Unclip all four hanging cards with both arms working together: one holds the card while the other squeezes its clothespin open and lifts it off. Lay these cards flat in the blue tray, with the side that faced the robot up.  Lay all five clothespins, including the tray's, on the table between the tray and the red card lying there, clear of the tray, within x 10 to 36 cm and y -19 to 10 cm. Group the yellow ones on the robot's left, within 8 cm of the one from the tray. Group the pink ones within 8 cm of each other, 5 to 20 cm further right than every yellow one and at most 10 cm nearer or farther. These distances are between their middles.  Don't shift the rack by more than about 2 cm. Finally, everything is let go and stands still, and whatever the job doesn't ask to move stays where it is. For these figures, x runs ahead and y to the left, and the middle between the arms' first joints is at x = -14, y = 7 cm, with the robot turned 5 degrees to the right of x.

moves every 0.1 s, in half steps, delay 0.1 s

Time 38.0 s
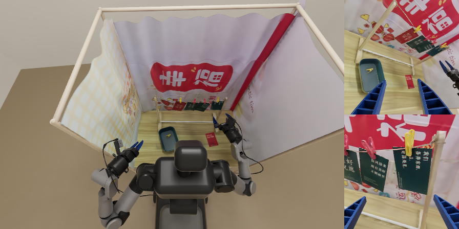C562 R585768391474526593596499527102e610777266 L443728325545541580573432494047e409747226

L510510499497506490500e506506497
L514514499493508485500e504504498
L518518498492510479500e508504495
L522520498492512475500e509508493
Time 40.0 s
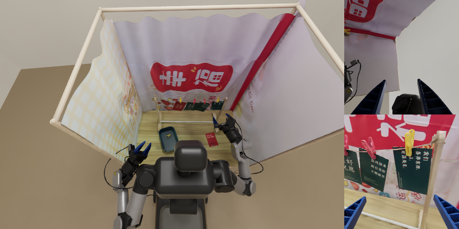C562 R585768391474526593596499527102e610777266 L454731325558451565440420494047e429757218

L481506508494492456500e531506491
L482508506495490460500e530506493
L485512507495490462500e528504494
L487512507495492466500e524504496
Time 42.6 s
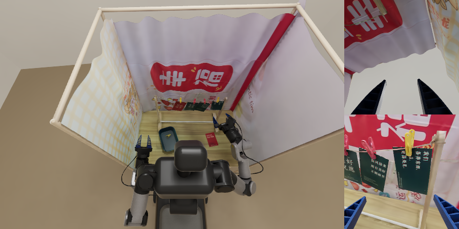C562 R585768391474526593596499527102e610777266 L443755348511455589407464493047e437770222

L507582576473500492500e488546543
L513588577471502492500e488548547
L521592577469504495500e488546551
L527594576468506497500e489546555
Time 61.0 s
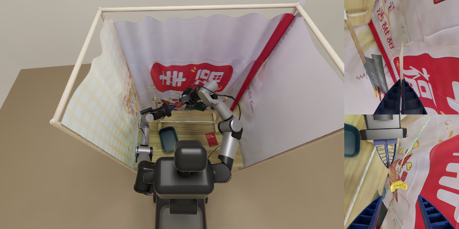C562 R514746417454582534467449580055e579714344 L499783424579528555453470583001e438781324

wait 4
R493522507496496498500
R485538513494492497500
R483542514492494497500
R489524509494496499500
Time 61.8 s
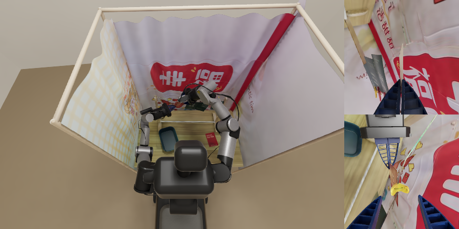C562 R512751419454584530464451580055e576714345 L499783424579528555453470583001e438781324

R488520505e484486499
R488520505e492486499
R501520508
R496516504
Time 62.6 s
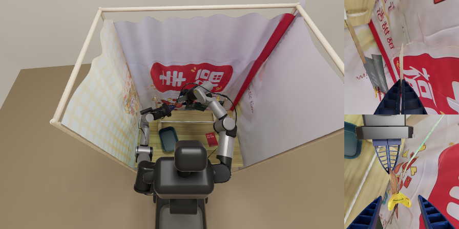C562 R508757421454584528463453580055e571714346 L499783424579528555453470583001e438781324

R502510504
R498504500500500498460
R498502498500500500460
R498500498500500500461
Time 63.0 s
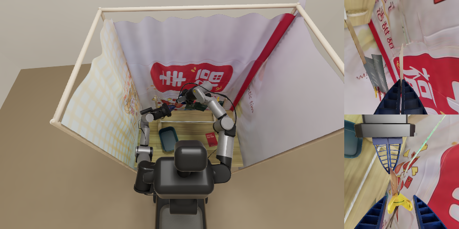C562 R508759422455585527462454580031e570713346 L499783424579528555453470583001e438781324

R498500498500500500478
R498502498500500500485
R500502500500500500485
R502502500500502500485
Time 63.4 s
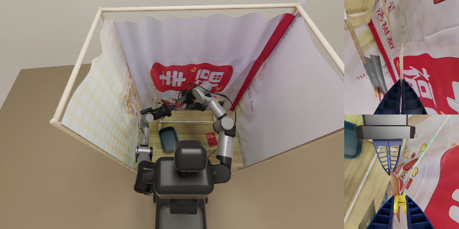C562 R508759421455585527461454580016e570713346 L499783424579528555453470583001e438781324

hold
hold
hold
hold
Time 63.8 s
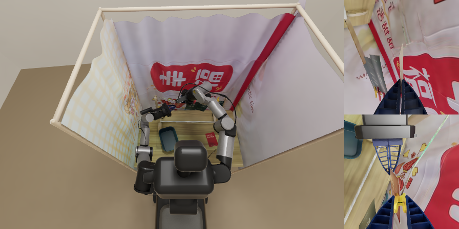C562 R508759421455585528462454580016e571713346 L499783424579528555453470583001e438781324

R500498500498512504490
R500496500497526508490
R502492498497528510490
R502490496499524508490
R501476494498514504490
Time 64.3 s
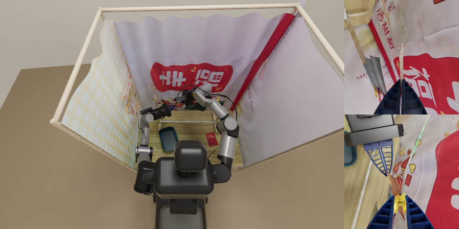C562 R508757422455583534480454586016e575713345 L499783424579528555453470583001e438781324

R501464492500504502490
R501450494
R499446492
R498464496
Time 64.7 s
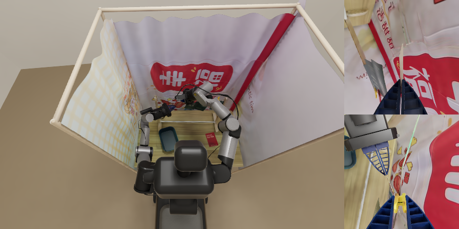C562 R509751420456582536484454587016e576710344 L499783424579528555453470583001e438781324

R498486498e498484496
R498498496e500488496
R502496500
hold
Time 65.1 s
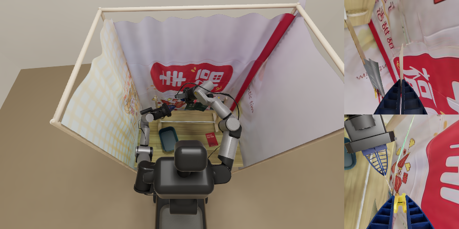C562 R509748420455582536485454587016e576707343 L499783424579528555453470583001e438781324

hold
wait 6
R504506472
R507510441
R510514433502496496490
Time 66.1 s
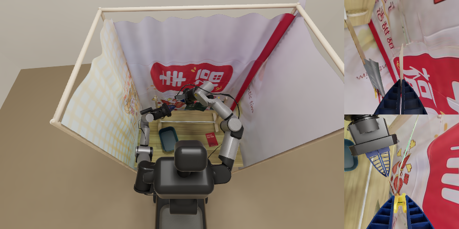C562 R508747416455582536485453587016e580707342 L499783424579528555453470583001e438781324

R509526437503490494490
R509538441505488494490
R508534457503492494490
R507542465503488492490
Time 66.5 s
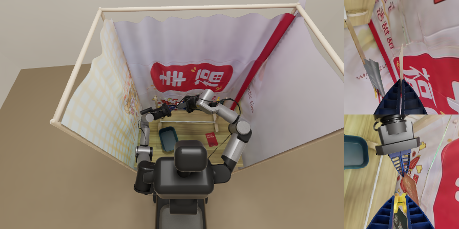C562 R510752403456582536478452585016e591707338 L499783424579528555453470583001e438781324

R507556467507482489490
R508550475505486492490
R505552484507484491490
R505564490511478487490
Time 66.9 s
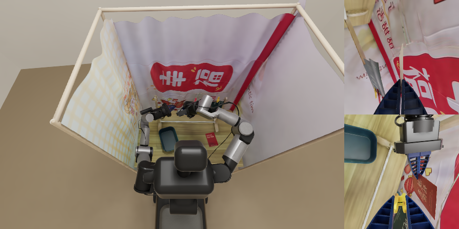C562 R511761398457583535467449579016e595710337 L499783424579528555453470583001e438781324

R507564485505480488490
R505562486505480490490
R503568488511478487490
R505566486507482487490
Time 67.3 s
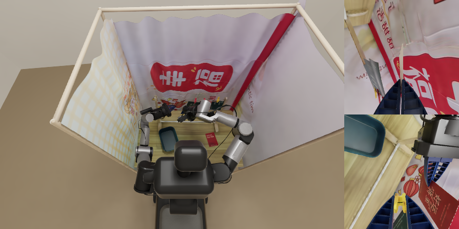C562 R512774396459584534450448569016e597714337 L499783424579528555453470583001e438781324

R505564486507480489490
R503568488509476487490
R505564484505480488490e504538504
R503562484507480489490e502540504
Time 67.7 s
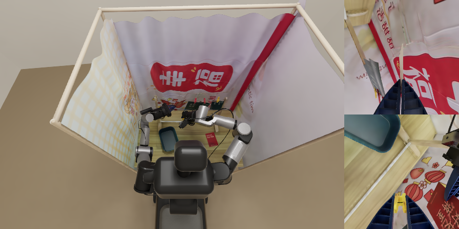C562 R513787393462586534435449557016e598719338 L499783424579528555453470583001e438781324

R503568484509476489490
R503564484507480489490
R503564486507482489490
R503570484509476487490
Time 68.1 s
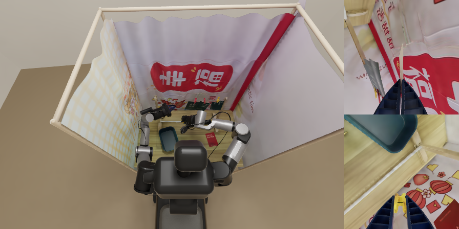C562 R514799391463586535424451542016e598725338 L499783424579528555453470583001e438781324

R502566482505480488490
R503564484505480490490
R503568486509476487490
R507564485507482487490
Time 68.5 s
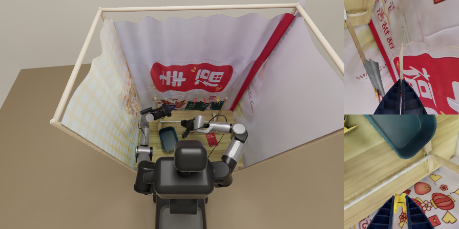C562 R514812389466587535414456526016e597731339 L499783424579528555453470583001e438781324

R503564486507482489490e496542498
R503570488509478487490e496548496
R505564484505482490490
R503562484507480489490
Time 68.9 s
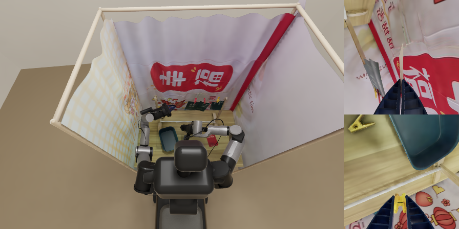C562 R515825386468588535408463509016e596738339 L499783424579528555453470583001e438781324

R505568488509476487490
R505564484507480489490
R505564488507486489490
R503570488505484490490
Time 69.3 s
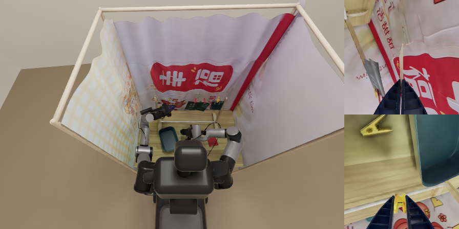C562 R516837385470588537405470493016e594744338 L499783424579528555453470583001e438781324

R503568486503486492490
R505538494502494496490
R501532494500496498490
R500536500
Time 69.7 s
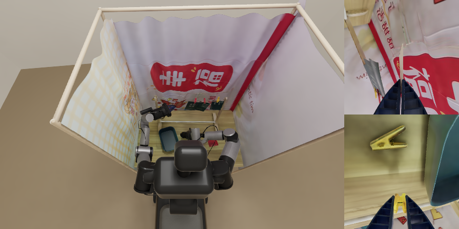C562 R516847383471588537404475485016e591750338 L499783424579528555453470583001e438781324

R502540496
R502530498502498498490
R502524498
R500520496
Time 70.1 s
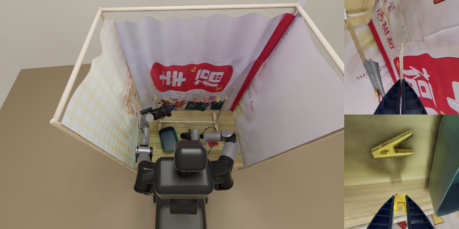C562 R516853383471588538404476483016e590754337 L499783424579528555453470583001e438781324

R500518498
R500516500
R502518498
R500518498
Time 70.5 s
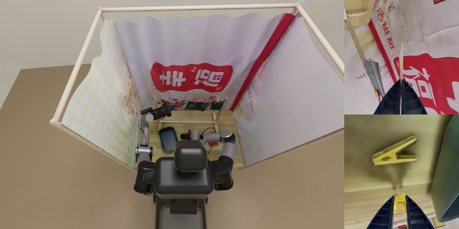C562 R516856383471588538404476483016e589756336 L499783424579528555453470583001e438781324

R500512498
R500506500500498500531
R500502500500498500531
R502502500500500500523
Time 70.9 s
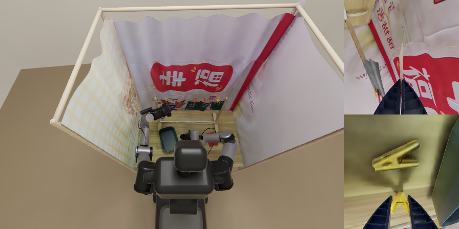C562 R516858382471588537405476482032e588757336 L499783424579528555453470583001e438781324

R500500500500500500505e501508494
hold
hold
hold
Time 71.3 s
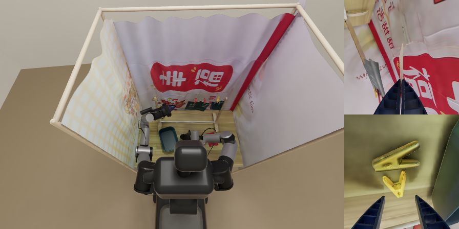C562 R516858382471588537405476482046e589758335 L499783424579528555453470583001e438781324

hold
hold
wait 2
R511460493498504502500
R523418484496508504500
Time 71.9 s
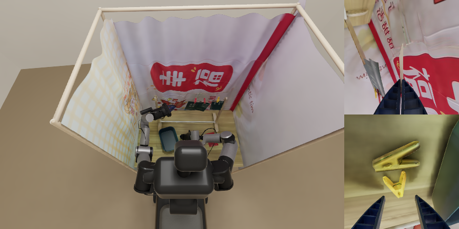C562 R517857382471588537404476483046e590757335 L499783424579528555453470583001e438781324

R522402498495516510500
R519408510491522517500
R524412520490526519500
R524412522490528519500
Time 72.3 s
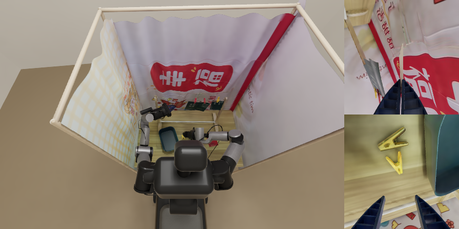C562 R522840381469589535405467498046e600746334 L499783424579528555453470583001e438781324

R522410522490530519500
R522412522490530521500e540460476
R524412524492528521500e538464473
R528416520490530519500
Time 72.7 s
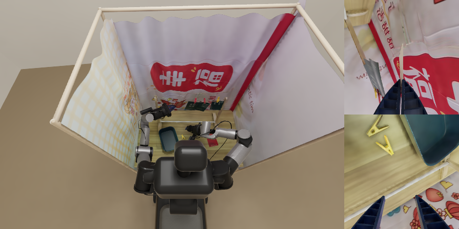C562 R527822385464587534414455522046e608736330 L499783424579528555453470583001e438781324

R528416520488530519500
R524412522490528519500
R526412524490530519505
R526412522490530519505
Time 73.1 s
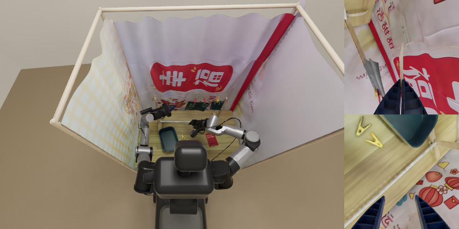C562 R533805388459585534428447546047e614728325 L499783424579528555453470583001e438781324

R528412524492530519500
R528412526490530519500
R528414524490530519500e514480479
R528412526490532519500e512484479
